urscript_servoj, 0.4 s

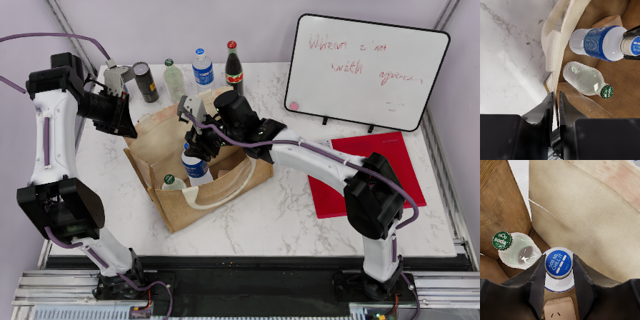R joints 49 111 92 -9 -26 -12, 305 161 206, 17 90 -41, 98 -19 -3, 29. L joints 13 97 103 -82 34 33, 329 301 240, 31 -50 -81, -47 -82 33, 7. Camera -157 -1 970, 48 4 -87, 1 -100 -4
servoj([0.8473, 1.9408, 1.6019, -0.1550, -0.4576, -0.2175]) # right
rq_move(168) # right
servoj([0.2297, 1.6995, 1.8040, -1.4333, 0.5919, 0.5805]) # left
rq_move(234) # left

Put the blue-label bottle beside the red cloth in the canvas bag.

servoj([0.8469, 1.9291, 1.5959, -0.1820, -0.4738, -0.2502]) # right
rq_move(255) # right
rq_move(255) # left
